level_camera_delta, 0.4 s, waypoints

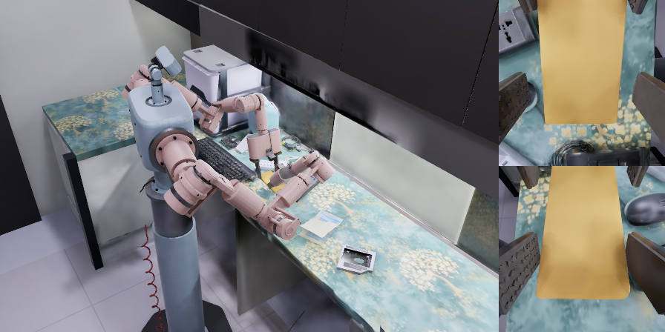R 119 1170 1582, -33 76 55, 86 0 51, 68. L 81 1161 1645, 13 97 -21, -86 1 -52, 81. Camera 1292, 0 56 83, 100 0 0

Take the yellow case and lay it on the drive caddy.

R500500500500500500487 L495478511500500500501
